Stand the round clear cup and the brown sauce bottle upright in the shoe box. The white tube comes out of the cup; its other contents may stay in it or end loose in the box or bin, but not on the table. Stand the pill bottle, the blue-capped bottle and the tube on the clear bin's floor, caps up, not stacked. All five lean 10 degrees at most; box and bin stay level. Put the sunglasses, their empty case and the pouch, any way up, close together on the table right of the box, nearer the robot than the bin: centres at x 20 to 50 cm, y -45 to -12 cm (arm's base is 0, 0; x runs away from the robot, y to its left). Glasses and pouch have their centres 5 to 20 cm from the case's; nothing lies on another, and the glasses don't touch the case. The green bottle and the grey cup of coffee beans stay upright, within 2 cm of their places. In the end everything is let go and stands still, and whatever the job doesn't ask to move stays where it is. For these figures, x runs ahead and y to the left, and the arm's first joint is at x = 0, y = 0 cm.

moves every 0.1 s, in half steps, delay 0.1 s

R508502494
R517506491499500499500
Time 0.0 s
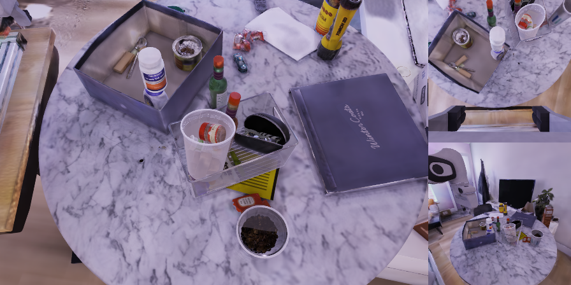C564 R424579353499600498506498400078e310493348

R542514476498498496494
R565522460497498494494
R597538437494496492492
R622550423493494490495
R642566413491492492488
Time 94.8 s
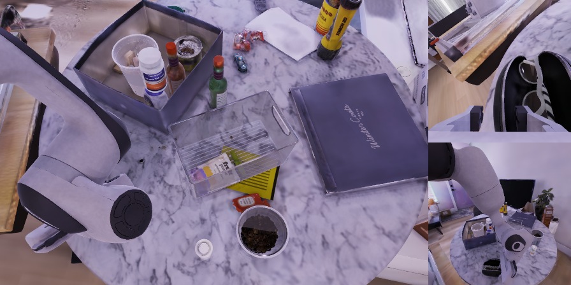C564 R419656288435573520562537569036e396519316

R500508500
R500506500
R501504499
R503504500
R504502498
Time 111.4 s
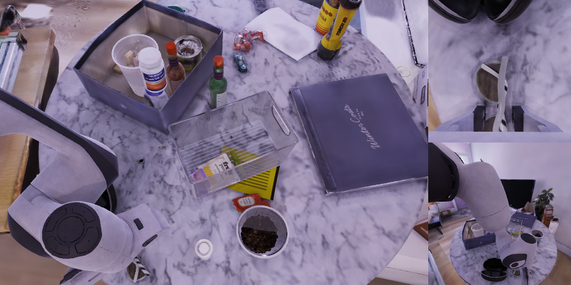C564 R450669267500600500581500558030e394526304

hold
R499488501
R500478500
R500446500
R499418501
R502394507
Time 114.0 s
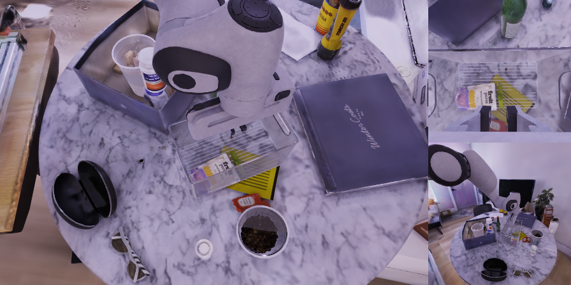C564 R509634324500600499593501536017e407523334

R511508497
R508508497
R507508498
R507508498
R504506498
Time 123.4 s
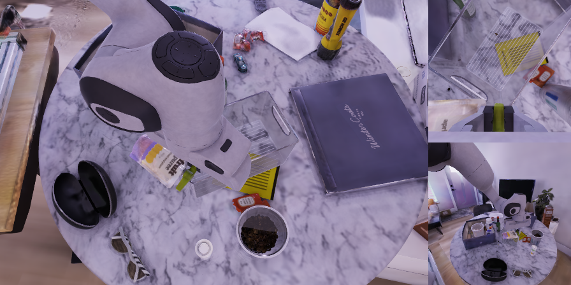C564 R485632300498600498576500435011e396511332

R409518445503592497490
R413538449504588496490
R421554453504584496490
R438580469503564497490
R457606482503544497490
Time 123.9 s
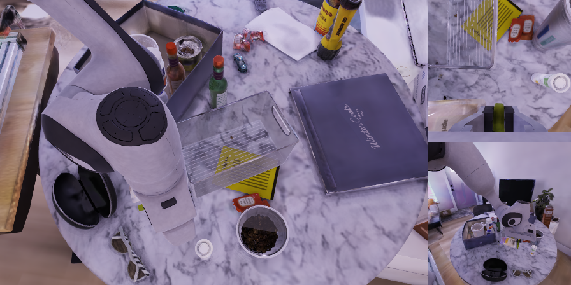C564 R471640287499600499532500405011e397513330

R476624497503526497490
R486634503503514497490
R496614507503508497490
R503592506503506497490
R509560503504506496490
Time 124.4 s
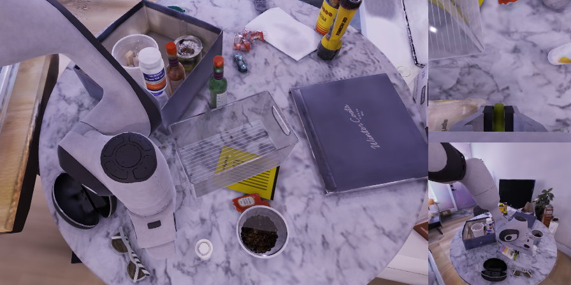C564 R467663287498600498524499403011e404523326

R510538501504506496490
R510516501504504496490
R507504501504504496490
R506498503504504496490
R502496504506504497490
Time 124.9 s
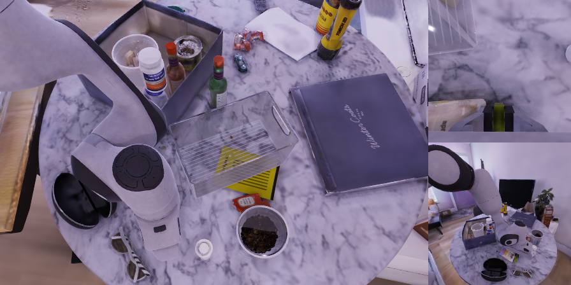C564 R468668286498600498524498403011e407528325

R502498504506504497490
R500498506506504497490
R499498504
R499498504
R499496501501500499514
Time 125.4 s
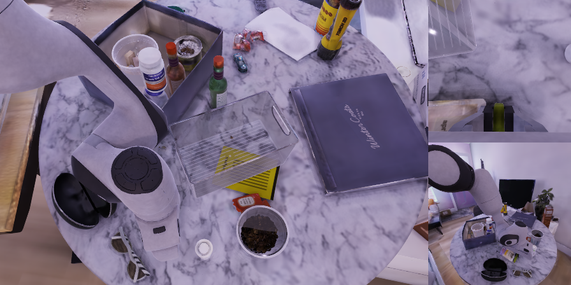C564 R468668287499600500521500402011e407528324

R499496501500498500508
R499496501500498500508
R499496501
R499496501
R497496500
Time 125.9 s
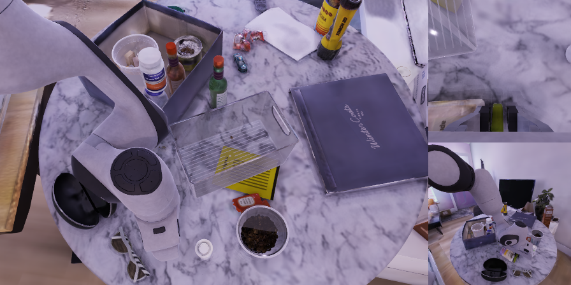C564 R468668287499600500522500402018e407528324

R497496500
R497496500
hold
hold
R496500502
R496500502
R496500502
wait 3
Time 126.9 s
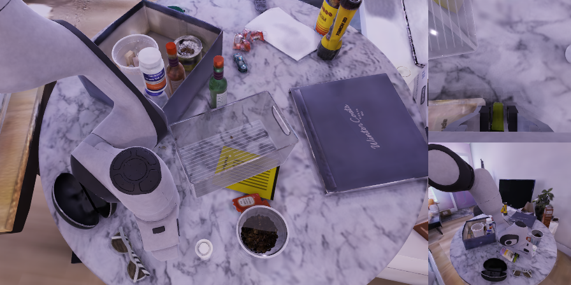C564 R468668287499600500522501402018e406527324

hold
R500490500
R500480500
R500452500
R500428500
R497396500
R494372500
R505370489500512503507
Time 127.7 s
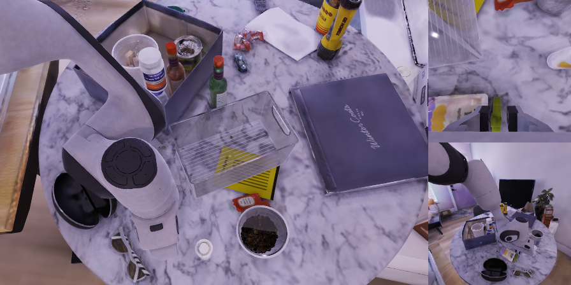C564 R470656286501600501521500402018e402521326

R516380480499524504507
R541408456499546504517
R563436439499564507514
R584466425499574507519
R595488419499578507511
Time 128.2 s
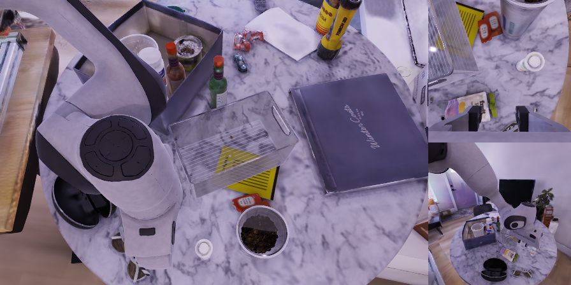C564 R476635279502600501494501400044e397514328

R591506426497570506514
R586518435497560506507
R568522451497546506507
R554522463497534506500
R539518476499520504500
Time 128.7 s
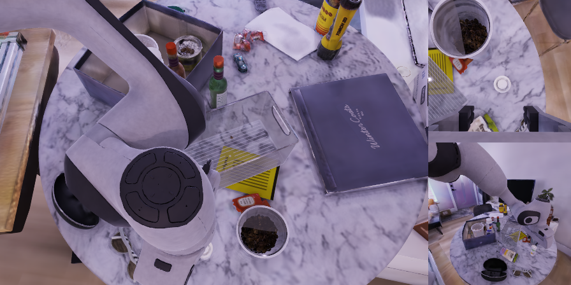C564 R487634269501600501460501408058e402520326

R526516484499512504500
R518514490499508504500
R514512491499506504500
R512510493499506504500
R511510494499504504500
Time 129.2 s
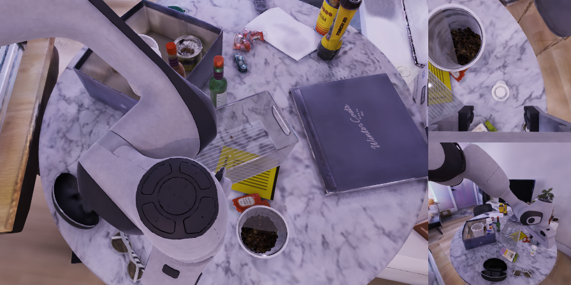C564 R489634268501600501457502410058e405524326

R511510494
R508510497
R506506497
hold
hold
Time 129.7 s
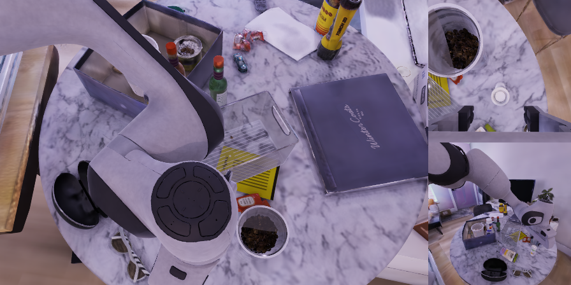C564 R491636267500600500456500410058e406526326

R497496500
R496496502
R496498502
R496498502
R496498502
R496498502
R496498502
R496498502
R496506502
R496516502
R496540502
R497562500
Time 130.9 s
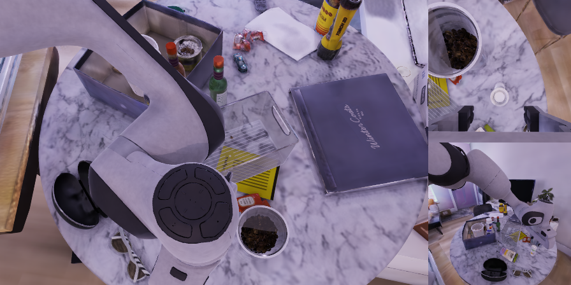C564 R490637267499600501455500410058e407527326

R501576499
R506584497
R510572495
R514556494
R518534492500500494500
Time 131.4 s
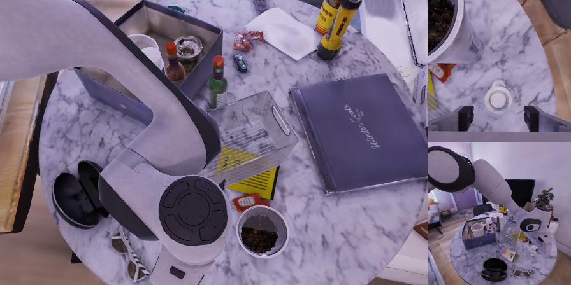C564 R488649268496600500455499411058e409531325

R520520491500500494500
R521510492500500492500
R518508492500500492500
R517510494500500494495
R515510495500500494495
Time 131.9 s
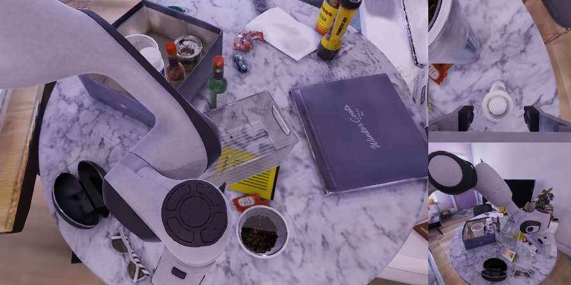C564 R489650267497600500455499411057e410533324

R514510494500500494494
R510510495501500496494
R506506497500498497494
R501502499500498500494
R501500501500498500494
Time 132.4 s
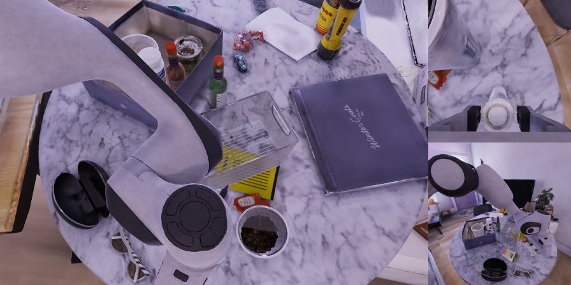C564 R490651267500600500455500411043e410534323

R500498503500498500494
R499498501500498500494
R499498501500500500495
R497498500500500500494
R497498500500500500495
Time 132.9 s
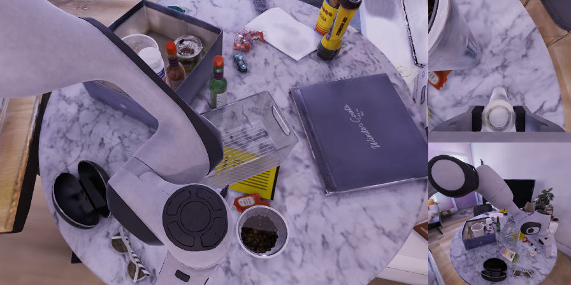C564 R490651267500600500455500410033e410535323

R497498500500500500495
R497498500500500500507
hold
hold
hold
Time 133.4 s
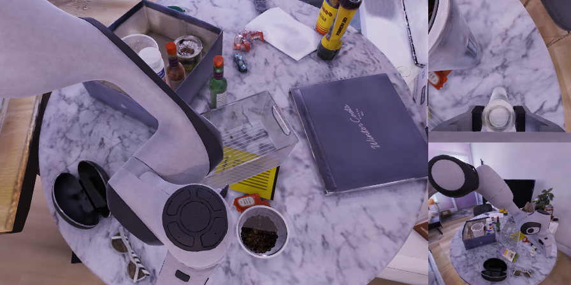C564 R490651267500600500456500410033e410534323

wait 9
R499488501
R499478501
R502452510500504500500
R503428520499506501500
R510398545500516503500
R514378570502524504500
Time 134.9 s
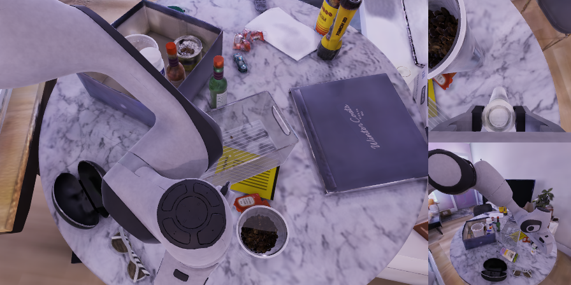C564 R492644267502600500454501411033e408529326

R517364596500532506500
R516356608500536506500
R515362618499540507500
R514370623499544507500
R518396632499548507500
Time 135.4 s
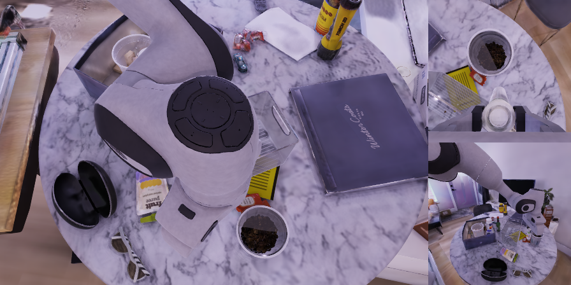C564 R499618287503600501436503423033e402517336

R521420641497554509500
R524468646497556509500
R527508649496558510500
R527548632496554510500
R525572614495548509500
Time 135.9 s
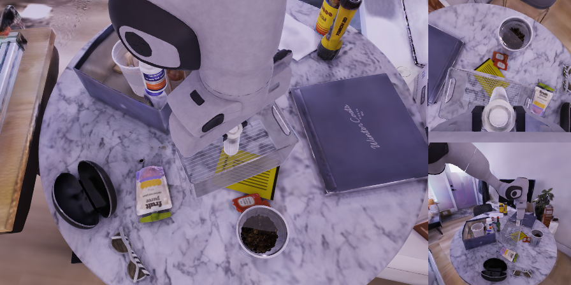C564 R504611316502600503415503447033e400512347

R522592570495536506500
R521604536494526503500
R516618509496516502500
R516628498497510500500
R516628498497508500500
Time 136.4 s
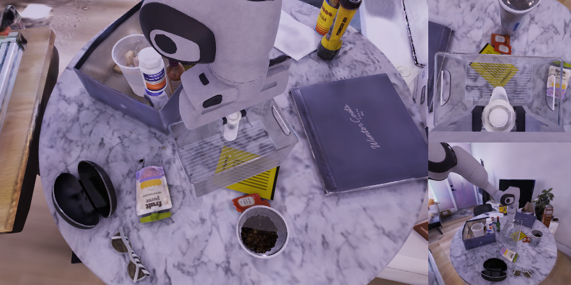C564 R505628325499600501409500460033e405519353

R516624501
R518602501
R523582502
R526558502
R527542503
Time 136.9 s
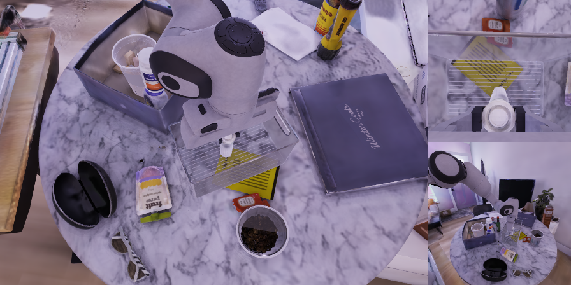C564 R504646325499600500408499461033e411527353

R526528502
R524518503
R523512502
R521510504
R521510504
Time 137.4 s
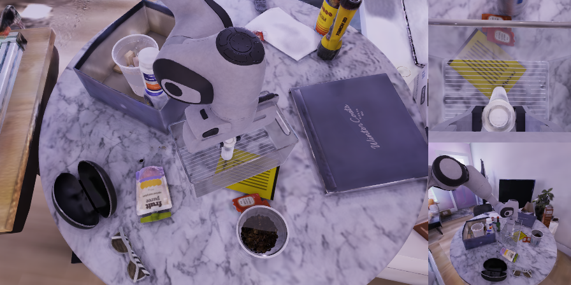C564 R505648325499600500408499461033e413530352

R519512504
R511510502
R507508501
hold
hold
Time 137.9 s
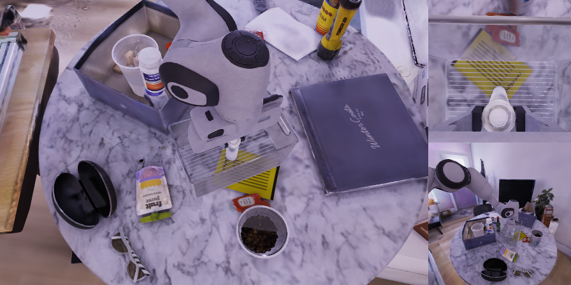C564 R508650325500600500408500462033e414532352

R496498502
R494498500
R494498500
R494498500
R494498500
R494498500
R494498500
R494498500
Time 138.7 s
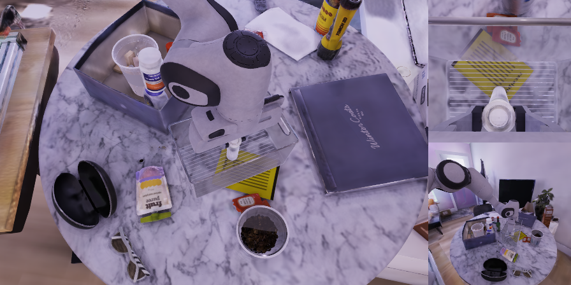C564 R508650325500600500407500462033e414533352

R494498500500500500516
R494498500500500500516
R497498500500500500510
R497496500
R499496499
R499496499
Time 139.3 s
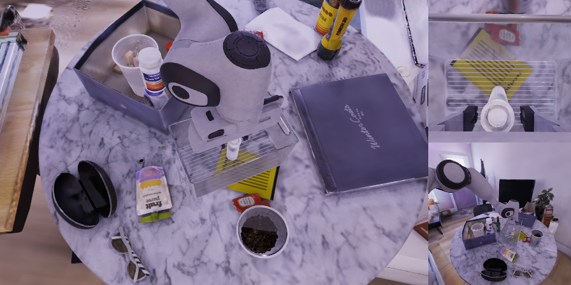C564 R507650325499600500407499462049e414532352

R499496499
R499496501
hold
hold
hold
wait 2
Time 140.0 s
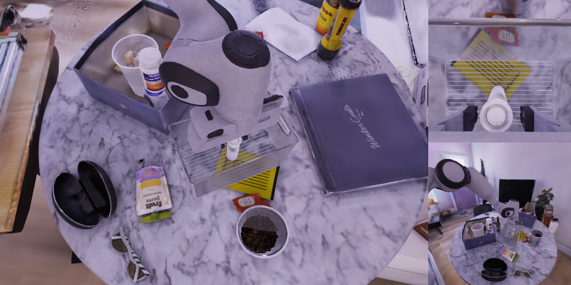C564 R507650325499600501407500462049e413531352

hold
R501490501
R501478499
R492448506
R482422510
R451394531
R424374549
R396362564499498504508
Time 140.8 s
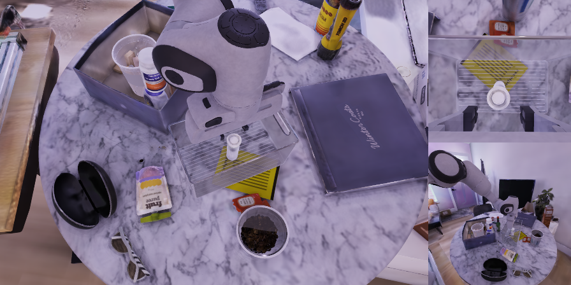C564 R505637329501600501408501462049e406522353

R379356573499498504508
R364360578499500504509
R357366580500500503505
R351378580500500503508
R351386580501500501505
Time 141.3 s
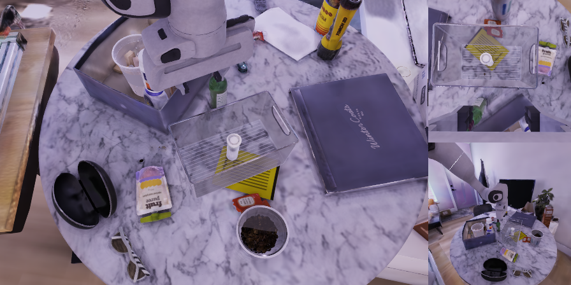C564 R486612344500600499409500460062e385501356

R365406571501502501506
R380420560
R411444540
R436462525
R462480508
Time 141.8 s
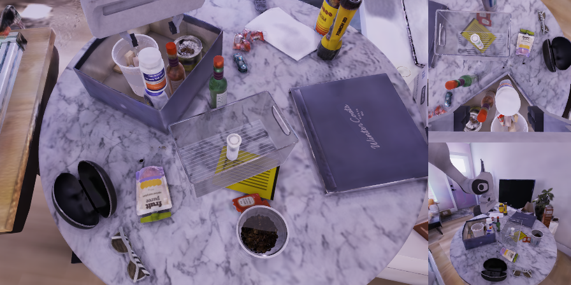C564 R466598356500600500409500459067e363490351

R480490501
R493496499
hold
R503498497
R503498497
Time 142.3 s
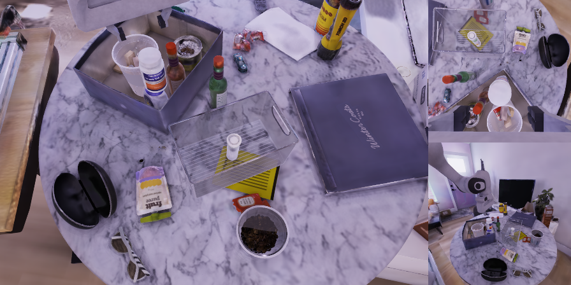C564 R463597357500600501409500460067e359489349

R503498497
R503496497
R504496498
R506496497
R506496497
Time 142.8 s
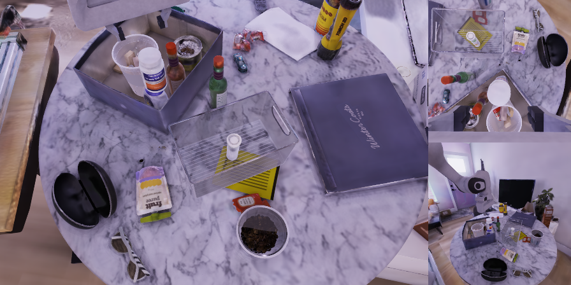C564 R463597357500600500408500460067e359489349

R504498498
hold
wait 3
R501514499
R501524499
R500552497
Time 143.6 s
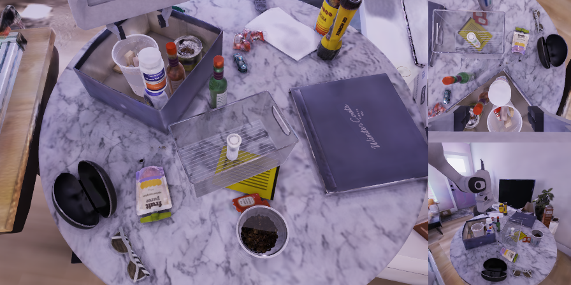C564 R463597357499600500408499460067e360489350

R500574497
R501590499
R503596500
R503580500
R504564501
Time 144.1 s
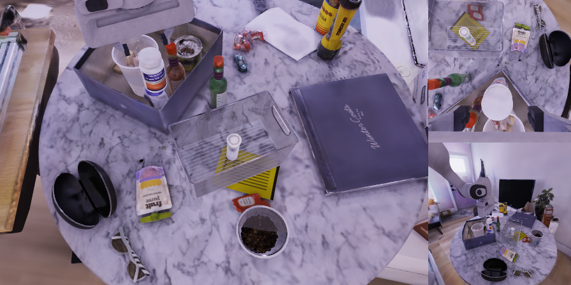C564 R463610356498600498408497461067e366491353

R504538504504498496500
R504522504504498496500
R503512506505498494500
R503508506505498494500
R503508506505498494495
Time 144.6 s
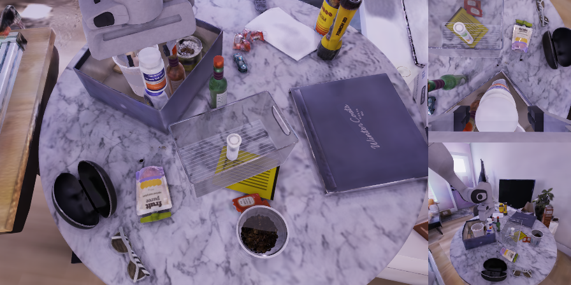C564 R463614356497600498408497461067e370493354

R503508506504498496495
R499508504504498496494
R499506501503498497494
R499504499501500499494
R500502497500500500494
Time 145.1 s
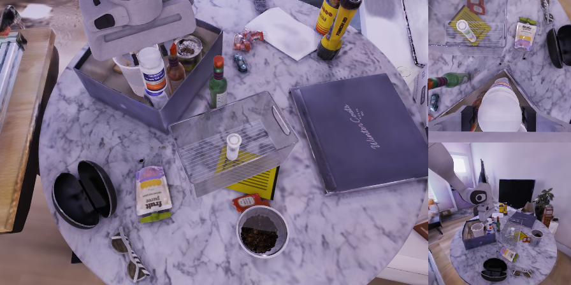C564 R463615357500600500408500460051e370493355

R500500497500500500494
R501500499500500500495
R500500500500500500494
R500500500500500500495
R500500500500500500495
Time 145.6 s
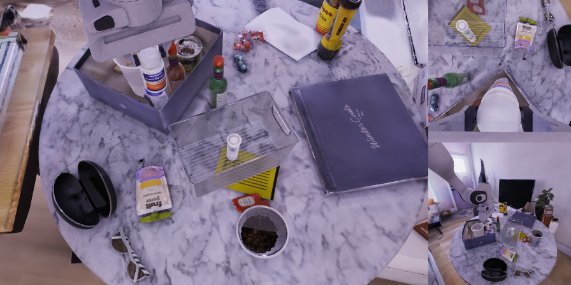C564 R463615356500600500408500460046e370493354

R500500500500500500507
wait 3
R500490500
R500480500
R510464495500494500500
R522450491500490500500
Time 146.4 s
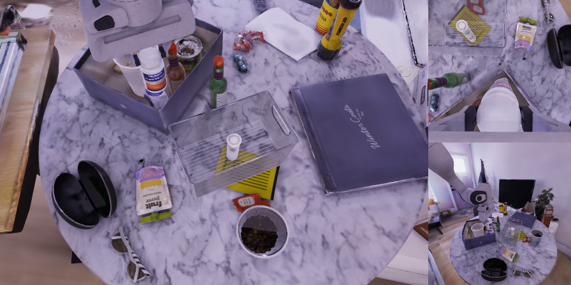C564 R464614356500600500408500460046e370493354

R550438479499476501500
R571434468499464501500
R606436454497448503500
R631444445497436506500
R655470440497426506500
